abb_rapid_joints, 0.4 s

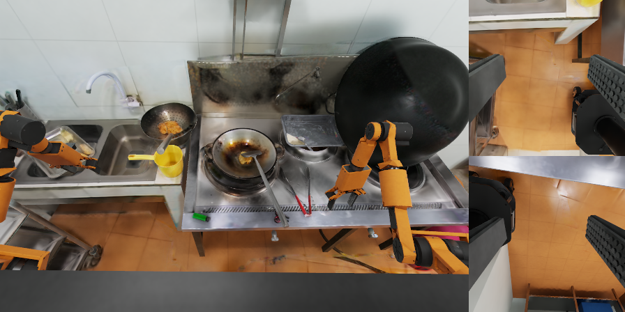R joints 135 -74 -95 -66 12 124 -16, 422 -414 252, -23 -5 -97, 19 -98 0, 72. L joints -107 -73 99 -116 -19 113 -17, 491 483 348, 27 0 -96, 0 -100 1, 72. Torso joints 180. Base. Camera 59 0 999, 62 -3 -79, 0 -100 4
T_ROB_R: MoveAbsJ [135.2,-73.5,-94.6,-66.4,12.1,124.2,-15.5], vmax, fine, tool0;
T_ROB_R: g_MoveTo 72.0;
T_ROB_L: MoveAbsJ [-106.5,-73.0,99.0,-116.1,-18.6,112.8,-17.1], vmax, fine, tool0;
T_ROB_L: g_MoveTo 72.2;
Set_torso [180.0];
Set_base [0.0,0.0,0.0];

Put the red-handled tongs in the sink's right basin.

Set_base [17.3,9.4,-0.7];
